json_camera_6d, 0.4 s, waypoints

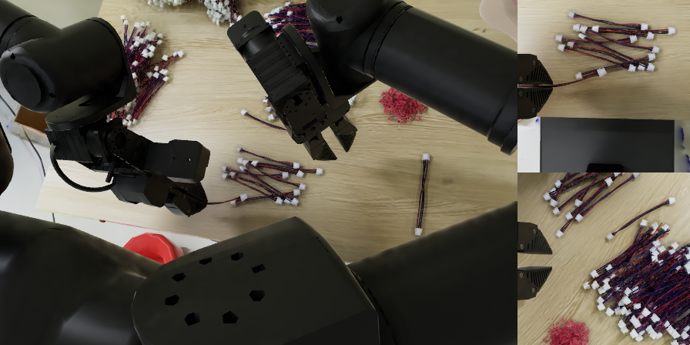R 114 -40 736, 36 30 88, 81 -56 -14, 16. L -101 46 801, 37 30 88, -20 95 -24, 3. Camera 742, -37 -30 -88
{"right": {"position": [0.114, -0.040, 0.736], "rotation": [-0.456, -0.770, 0.447, 0.815, -0.563, -0.138], "gripper": 0.016}, "left": {"position": [-0.101, 0.046, 0.801], "rotation": [0.907, 0.086, -0.412, -0.198, 0.951, -0.236], "gripper": 0.003}}

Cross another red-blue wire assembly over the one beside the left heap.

{"right": {"position": [0.046, -0.078, 0.788], "rotation": [-0.771, -0.439, 0.462, 0.526, -0.848, 0.072], "gripper": 0.016}, "left": {"position": [-0.144, 0.027, 0.825], "rotation": [0.908, -0.323, -0.267, 0.205, 0.898, -0.389], "gripper": 0.000}}
